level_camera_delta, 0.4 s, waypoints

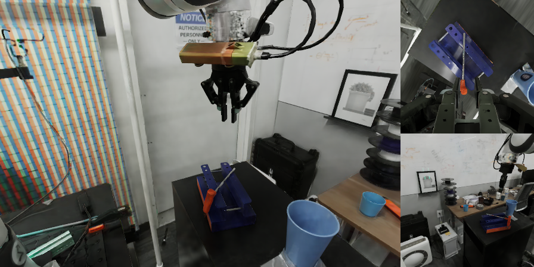R 67 164 458, 6 100 6, 87 -2 -49, 22. Camera 446, -1 41 91, 100 2 0

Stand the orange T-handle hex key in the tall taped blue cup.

R448629414547507493528
